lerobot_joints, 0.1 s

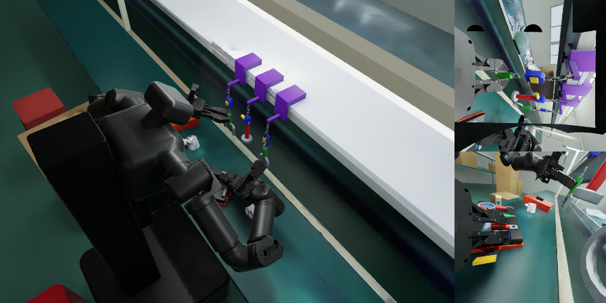R joints -10 -54 33 -118 -102 55 -4, 260 -26 47, -6 82 -57, 39 -51 -77, 19. L joints 29 49 12 -134 42 18 -21, 415 158 201, 68 -69 -24, -71 -70 0, 18. Camera -234 -789 1292, 37 54 -76, 82 -57 -1
{"right_j1.pos": -9.7, "right_j2.pos": -53.8, "right_j3.pos": 32.7, "right_j4.pos": -118.3, "right_j5.pos": -101.8, "right_j6.pos": 54.5, "right_j7.pos": -3.5, "right_grip.pos": 17, "left_j1.pos": 28.6, "left_j2.pos": 48.9, "left_j3.pos": 12.0, "left_j4.pos": -133.7, "left_j5.pos": 42.1, "left_j6.pos": 17.5, "left_j7.pos": -21.4, "left_grip.pos": 17}

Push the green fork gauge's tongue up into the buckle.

{"right_j1.pos": -9.3, "right_j2.pos": -54.3, "right_j3.pos": 32.3, "right_j4.pos": -118.9, "right_j5.pos": -102.1, "right_j6.pos": 54.2, "right_j7.pos": -3.3, "right_grip.pos": 0, "left_j1.pos": 28.6, "left_j2.pos": 48.9, "left_j3.pos": 12.0, "left_j4.pos": -133.7, "left_j5.pos": 42.1, "left_j6.pos": 17.5, "left_j7.pos": -21.4, "left_grip.pos": 0}
